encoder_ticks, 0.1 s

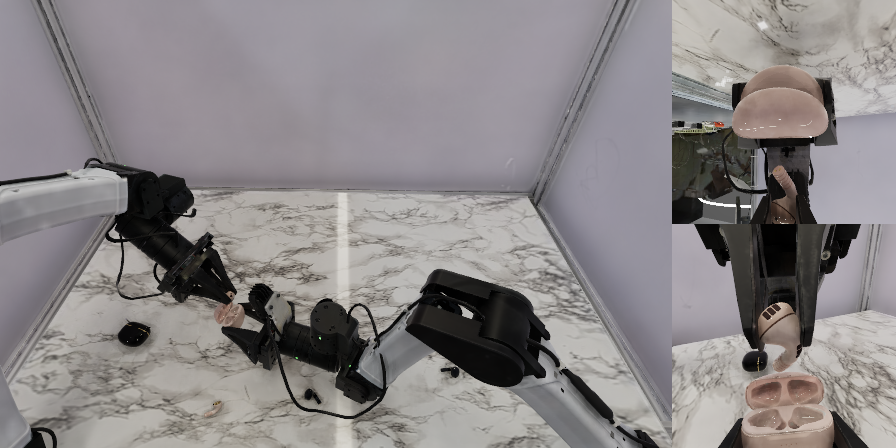R joints 64 142 74 71 -7 2, 258 158 87, 33 94 4, 94 -33 -1, 49. L joints -19 105 79 -69 54 -85, 260 165 157, -30 -75 -59, 93 -37 1, 16. Camera -158 -6 673, 75 -1 -66, 0 -100 2
2773,3669,2885,2854,1964,2066,49,1833,3242,2950,1266,2666,1086,16

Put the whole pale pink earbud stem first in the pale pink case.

2773,3669,2885,2854,1964,2066,38,1837,3258,2930,1291,2676,1107,14
